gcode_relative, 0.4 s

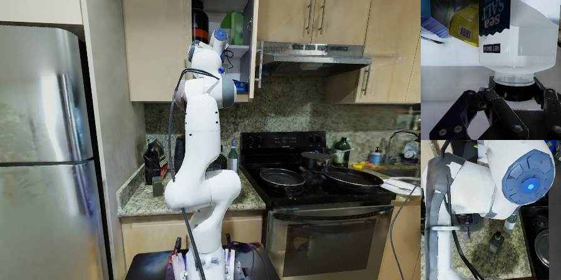R 707 -101 827, 98 2 -21, -2 100 0, 55. Camera -510 38 540, 98 -11 -18, -11 -99 0

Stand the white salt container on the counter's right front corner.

G91 G1 X-52.3 Y0.0 Z0.4 A0.0 B0.0 C0.0 S14.9
